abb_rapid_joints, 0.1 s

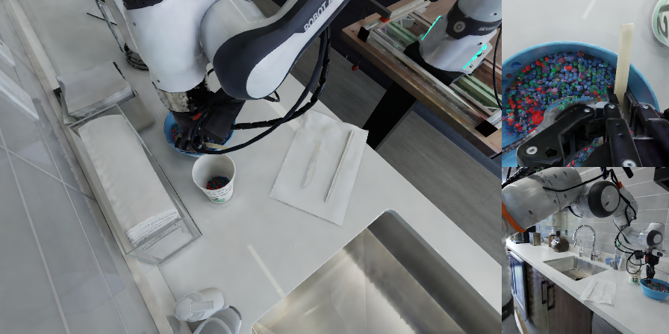R joints -10 58 2 -64 -2 122 50, 760 -108 232, -1 0 -100, 84 54 -1, 11. Camera 837 218 739, -24 -37 -90, -83 55 0
MoveAbsJ [-9.5,57.5,2.3,-64.0,-2.1,122.1,49.5], vmax, fine, tool0;
g_MoveTo 11.2;

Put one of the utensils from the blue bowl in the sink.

MoveAbsJ [-9.7,56.9,2.4,-63.5,-2.1,121.1,49.2], vmax, fine, tool0;
g_MoveTo 0.0;
